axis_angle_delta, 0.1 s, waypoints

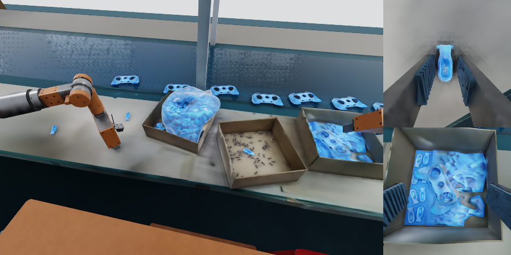R 550 -461 156, 54 1 -84, 7 -100 4, 88. L 426 396 18, 0 0 -100, -72 -69 0, 25. Base. Head 11 49. Camera 59 14 605, 65 13 -75, 20 -98 0

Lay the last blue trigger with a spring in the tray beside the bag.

right position: 0.0 -0.1 0.1; rotation: -0.68 -0.46 -0.57 0.3; gripper: 8.8
left position: -0.1 0.0 -0.4; rotation: 0.36 0.93 -0.07 0.4; gripper: 2.4
base: 0.0 0.0 0.0
head: -0.1 -0.1
